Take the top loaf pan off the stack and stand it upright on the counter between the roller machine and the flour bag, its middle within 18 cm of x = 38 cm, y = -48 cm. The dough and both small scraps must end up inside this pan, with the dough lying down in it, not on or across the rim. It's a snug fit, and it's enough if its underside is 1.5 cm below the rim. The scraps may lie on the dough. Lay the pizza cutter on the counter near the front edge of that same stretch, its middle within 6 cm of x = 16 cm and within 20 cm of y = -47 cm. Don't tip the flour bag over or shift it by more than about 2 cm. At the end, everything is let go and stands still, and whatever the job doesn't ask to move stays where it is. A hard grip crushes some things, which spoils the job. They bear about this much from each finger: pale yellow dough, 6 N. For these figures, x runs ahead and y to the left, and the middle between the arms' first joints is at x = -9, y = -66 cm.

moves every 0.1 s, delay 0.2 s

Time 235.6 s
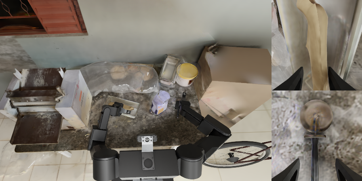C557 R591797402509593537597500477055e632739329 L465786396515582555477557421037e418777319

L465482451507475489492e453497439
L466504438507470483500
L473512441507467478500
L477510448508465475500e522535402
L477510451508464476500e533527406
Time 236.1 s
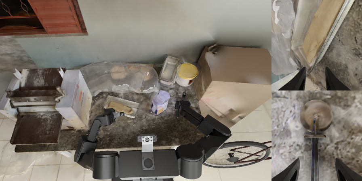C557 R591797402509593537597500477055e632739329 L451775379505573568521566427029e405775298

L476510451507465478500
L478510453507463476500
L477511453507463476500
L475511454507463476500
L472512452506462477500
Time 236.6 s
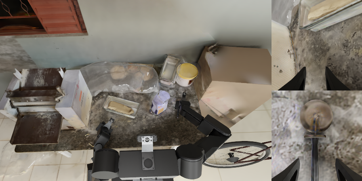C557 R591797402509593537597500477055e632739329 L438779359485562577582551475029e428789258

L472512452506462477500
L469519453505461479500e561488466
Re500500501 L481515469502477489500e523489477
Re500500501 L496510486497495498500e493492484
L486514479500484492500
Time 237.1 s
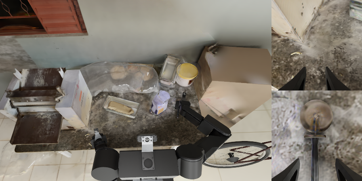C557 R591797402509593537597500477055e632739329 L425784339461561569591513540029e463789238

Re499500501 L487513481500484493500e507494489
Re499500501 L497514485497492496500e497493488
Re499500501 L502509496496502501500e477493488
L487526487497486496500
Re500500501 L488526487497486496500e505499497
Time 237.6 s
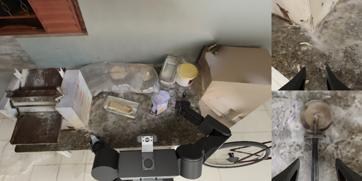C557 R591797402509593537597500477055e632739329 L421785334454562564583504556029e464788235

Re499500501 L499524491495494495500e495497495
L489525491497487496500
L481534488497478495500
L487545492495478493500e513509519
L494529497496489497500e496505509
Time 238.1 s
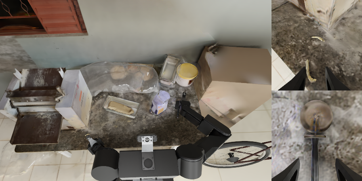C557 R591797402509592537597500477055e632739329 L414794330444565551567500574029e463788236

L499515499496500500500
L501506496
L501505496
L501505496
L501505496
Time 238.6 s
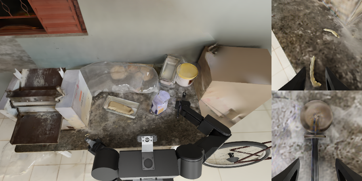C557 R591797402509592537597500477055e632739329 L412802329440569541555498584029e466791241

L501505496
L500504497
L500503497
L500502498
hold
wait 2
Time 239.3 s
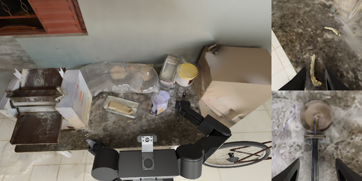C557 R591797402509592537597500477055e632739329 L412803329440569540555499584029e466790241

hold
L499502501
L498505501
L497507501e479499497
L498508501e474498496
L498507503498502501500
L500507502
L501507502e488499499
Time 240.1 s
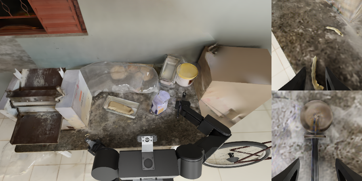C557 R591797402509592537597500477055e632739329 L411805329439569540555500584029e460790239

L501507502e485498498
L501505503
L501507499
L502508500
L502508499e490498497
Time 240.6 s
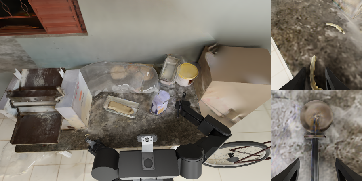C557 R591796402509592537597500477055e632739329 L410808329439569539555501584029e455790239

L502509499e487497498
L501511500
L500500500500500500500
L500500500
L500499500
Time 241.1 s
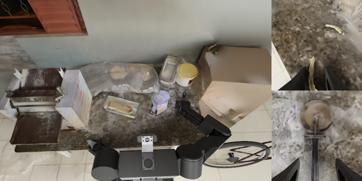C557 R591796402509592537597500477055e632739329 L410808330438567541555499584029e452789238

L501500500
L501501500
L501503500
L500503501501500500470
L501503500500500500470
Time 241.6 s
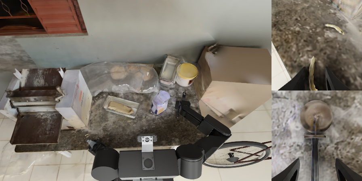C557 R591796402509592537597500477055e632739329 L410808330439568541555500583029e451789238

L502503499499500499484
L502503499499500499487
L502503499500500499488
L502503499500500499488
L501502499
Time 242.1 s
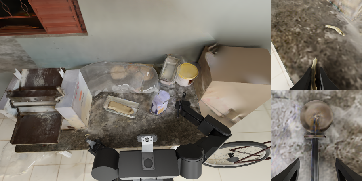C557 R591796402509592537597500477055e632739329 L410808330438567541555500584012e451789238

L502493498
L504483497
L505472497e493500502
L506462499503500501490e492500503
L503467503505501502490
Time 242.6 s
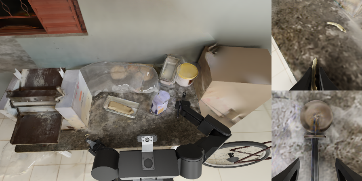C557 R591796402509592537597500477055e632739329 L411808328439570538555502584011e451789238

L499479505506500502490
L499489504504500501490
L499490504503500501490
L500490503503500501490
L499490504503500501490
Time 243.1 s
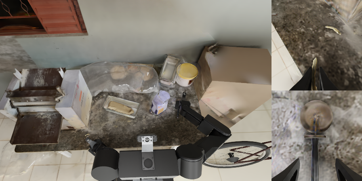C557 R591796402509592537597500477055e632739329 L413801327439569538555502584011e450789238

L499492503
L499495502
L499496502
L499497501
L499498501
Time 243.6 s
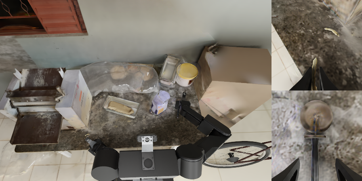C557 R591796402509592537597500477055e632739329 L413800328439569540555501584011e450789238

hold
hold
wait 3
L506489501501507501490
L512478502502514501490
L526465510502523502490
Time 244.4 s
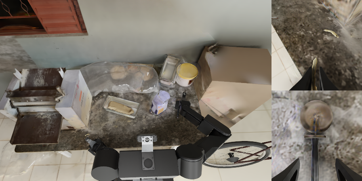C557 R591796402509592537597500477055e632739329 L413799328439568540555500584011e450789238

L535459515501529503490
L541466532502527501490
L540475543502522500490
L541486556503517499490
L539494557501515499490
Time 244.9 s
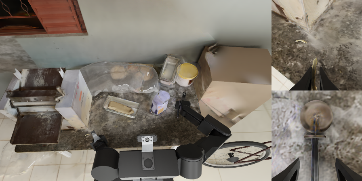C557 R591796402509592537597500477055e632739329 L425784336456566561582502557011e436785238

L538504555497514500490
L538505557497514500490e516513561
L539505557497514499490e518509558
L541507556496513497490
L540507556496514499490
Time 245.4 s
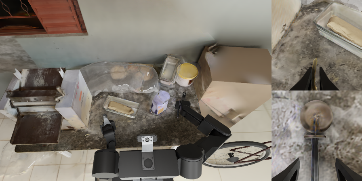C557 R591796402509592537597500477055e632739329 L444776367476563574595502530011e436795273

L540508556496514499490
L537516552494512499490
L535523549491511499490
L527535540488508500490
L521542533486505500490e516495525
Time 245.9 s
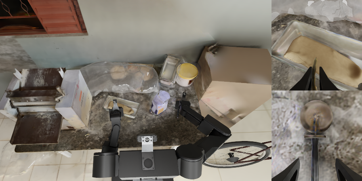C557 R591796402509592537597500477055e632739329 L461776393494566575600501508011e440794299

L515545520486503499490e514498515
L512542514487501498490
L505527506492500500519
L504515503495500499519
L505507500498501499517
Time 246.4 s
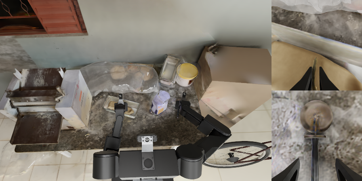C557 R591796402509592537597500477055e632739329 L468790406498577564600502501012e444791310

L505507500
L505507499
L504507499497500499500
L504506499
L503503500
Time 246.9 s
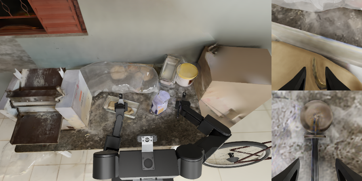C557 R591796402509592537597500477055e632739329 L468792406498578563600502501029e444791310

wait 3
L498488495504500499500
L495475490508500499500
L482463472513495500500
L469460456516489501500
L455478444511483502500
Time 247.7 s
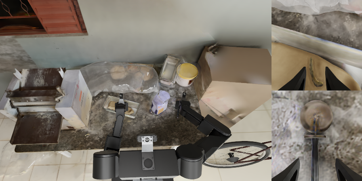C557 R591796402509592537597500477055e632739329 L469787405499574567600500502029e445792308

L451490443507480501500
L449499443505478501500
L448503442504478502500
L449506443503476501500e516504440
L448506444503474501500e522502446
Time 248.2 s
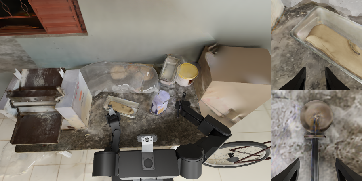C557 R591796402509592537597500477055e632739329 L450781383477565572595501530029e444796288

L451513448502466498500
L449517452500459499500
L457525465499457496500
L461531475497456496500
L461533489497457495500e523501548
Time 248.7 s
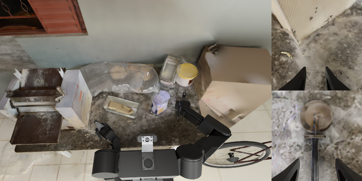C557 R591796402509592537597500477055e632739329 L422787354437562547559499581029e458798270

L458536494496459494500e508499557
L460532502495470496500
L466527505497478496500
L480515502497489498500
L490506499498497500500
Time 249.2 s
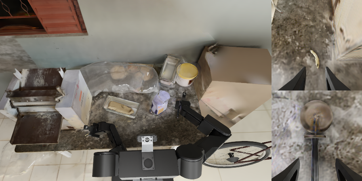C557 R591796402509592537597500477055e632739329 L404802349428569498495498600029e469798290

L496500496
L497500496
L497500496
L496499496
L497500496
L498500497
L499500498
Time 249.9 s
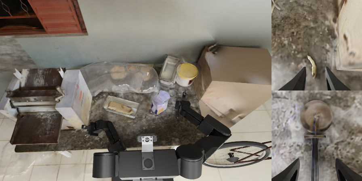C557 R591796402509592537597500477055e632739329 L401804350429570493489499599029e467797295

hold
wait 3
L498502499
L496504499
L495503498
L496504499
